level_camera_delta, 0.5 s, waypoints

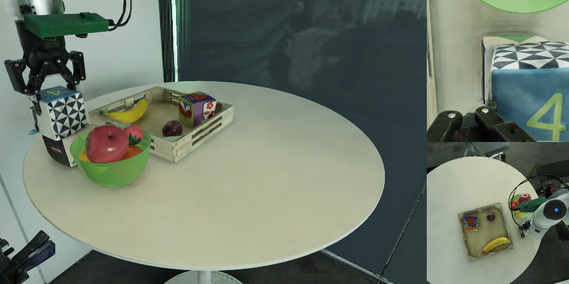R -322 231 557, -1 100 -3, -53 -3 -85, 71. Camera 368, 2 49 87, 100 -3 0

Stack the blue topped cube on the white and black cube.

R502497510503501498459
